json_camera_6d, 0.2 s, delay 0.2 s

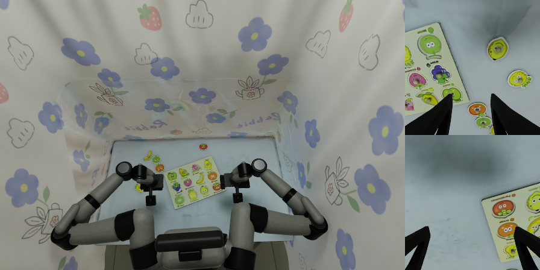R 152 252 1203, 0 51 86, -100 4 -3, 89. L -225 257 1169, 4 53 84, -100 9 -1, 39. Camera 1299, -2 -52 -85
{"right": {"position": [0.152, 0.252, 1.203], "rotation": [0.050, 0.858, -0.512, -0.999, 0.041, -0.029], "gripper": 0.089}, "left": {"position": [-0.225, 0.257, 1.169], "rotation": [0.080, 0.841, -0.535, -0.996, 0.090, -0.008], "gripper": 0.039}}

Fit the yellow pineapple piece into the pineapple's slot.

{"right": {"position": [0.218, 0.250, 1.203], "rotation": [0.054, 0.856, -0.513, -0.998, 0.058, -0.009], "gripper": 0.089}, "left": {"position": [-0.273, 0.246, 1.235], "rotation": [0.236, 0.820, -0.522, -0.971, 0.219, -0.095], "gripper": 0.027}}
